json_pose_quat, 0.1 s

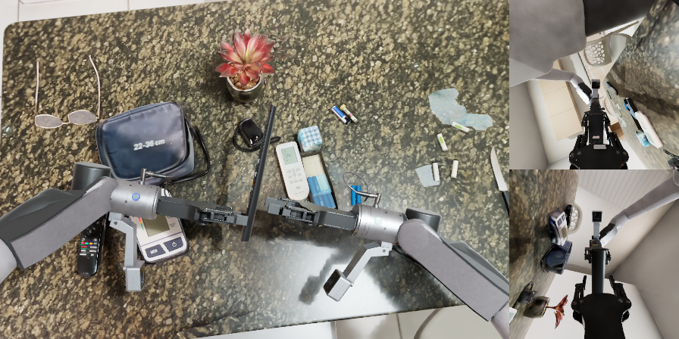R 338 -40 192, 23 97 12, -36 -3 93, 55. L 320 23 188, -20 -97 -10, 36 2 -93, 38. Camera 182 3 986, 27 -1 -96, -5 -100 0
{"right": {"position": [0.338, -0.040, 0.192], "rotation": [0.215, -0.037, 0.663, 0.716], "gripper": 0.055}, "left": {"position": [0.320, 0.023, 0.188], "rotation": [0.048, 0.204, 0.714, -0.668], "gripper": 0.038}}

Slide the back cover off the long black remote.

{"right": {"position": [0.338, -0.036, 0.193], "gripper": 0.050}, "left": {"position": [0.320, 0.022, 0.188], "rotation": [0.049, 0.204, 0.713, -0.669], "gripper": 0.000}}
